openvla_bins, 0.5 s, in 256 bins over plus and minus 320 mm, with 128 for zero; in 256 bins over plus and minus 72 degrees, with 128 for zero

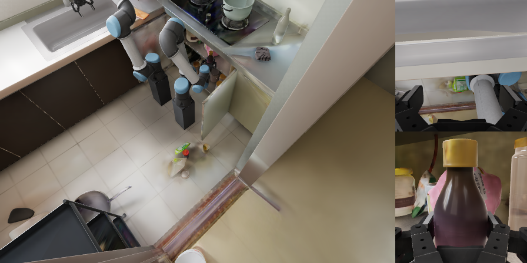R 111 -626 1857, 22 -87 44, 98 21 -8, 53. L -783 -849 1532, 34 67 66, 77 -60 22, 85. Camera 1486, 0 -45 -89

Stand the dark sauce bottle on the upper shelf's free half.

151 119 138 129 137 144 39 128 128 128 128 128 128 255
